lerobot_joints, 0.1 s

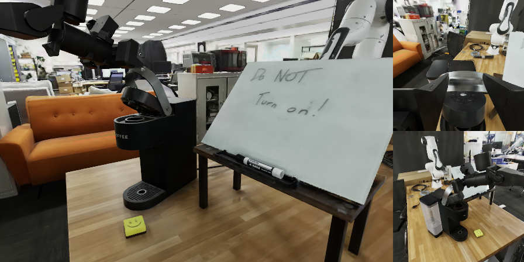R joints 12 105 105 -17 0 0, 553 113 425, 93 19 -31, 20 -98 0, 48. Camera 248 -476 416, 65 71 -28, 73 -68 -1
{"j1.pos": 11.6, "j2.pos": 105.3, "j3.pos": 104.6, "j4.pos": -17.1, "j5.pos": 0.1, "j6.pos": -0.2, "grip.pos": 56}

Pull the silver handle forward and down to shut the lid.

{"j1.pos": 11.6, "j2.pos": 102.3, "j3.pos": 100.1, "j4.pos": -16.8, "j5.pos": 0.1, "j6.pos": 0.0, "grip.pos": 7}
